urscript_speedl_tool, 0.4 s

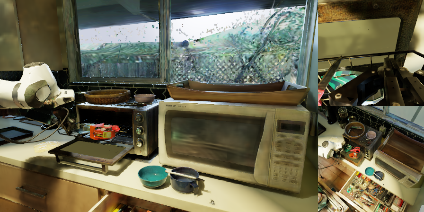R -425 285 879, 9 89 44, -91 -11 41, 4. Camera 436, 0 19 98, 100 1 0

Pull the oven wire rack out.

speedl(in_tool([0.002, -0.004, 0.000, 0.00, 0.00, 0.01]), a=5)
rq_move(215)
